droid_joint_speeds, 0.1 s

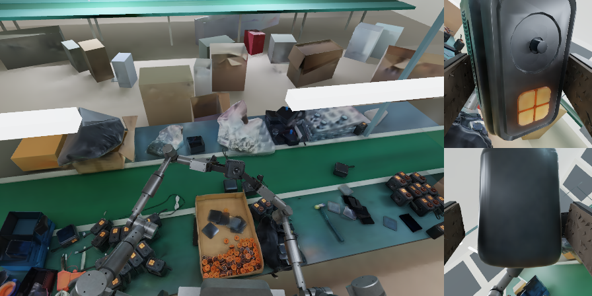R joints 123 -114 -71 -72 117 62 -52, 554 -67 388, 33 79 52, 76 10 -64, 69. L joints 19 97 -97 -38 -112 87 38, 568 13 405, -33 -94 14, -69 33 64, 60. Camera -120 46 1252, 70 -1 -71, 2 -100 3

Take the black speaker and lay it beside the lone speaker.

[0.12, 0.00, 0.00, 0.04, -0.03, -0.09, 0.04, 0.19, 0.00, 0.00, 0.00, 0.00, 0.01, -0.01, 0.01, 0.52]
